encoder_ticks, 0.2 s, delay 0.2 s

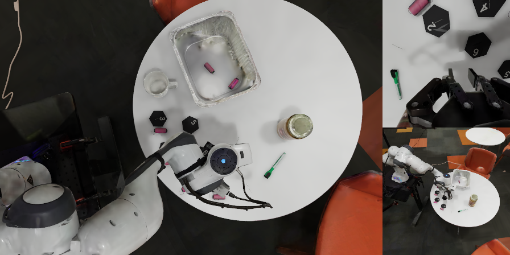R joints -38 52 32 -99 -39 144 -24, 668 -98 85, 9 2 -100, -61 79 -4, 37. Camera 564 -71 1207, 2 9 -100, 96 -28 0
1611,2638,2409,924,1602,3689,1773,37

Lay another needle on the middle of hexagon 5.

1711,2784,2420,1190,1609,3531,1634,36
